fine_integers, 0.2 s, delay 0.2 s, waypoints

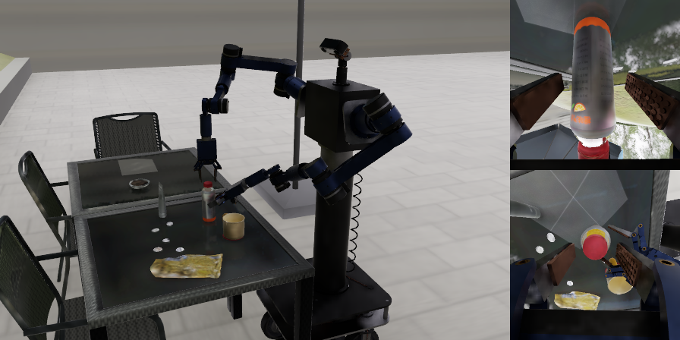R 485 -161 191, 0 0 -100, -98 18 0, 56. L 471 -148 87, 67 -49 -56, 59 80 1, 74. Camera 941 1675 922, -32 -88 -34, -94 34 0
48456,-16089,19105,-20122,24090,13,5629,47075,-14771,8691,6882,20698,-3523,7422

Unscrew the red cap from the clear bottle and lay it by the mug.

48456,-16089,18105,-20232,24071,-50,5180,48251,-15629,7691,6798,20698,-3817,7506
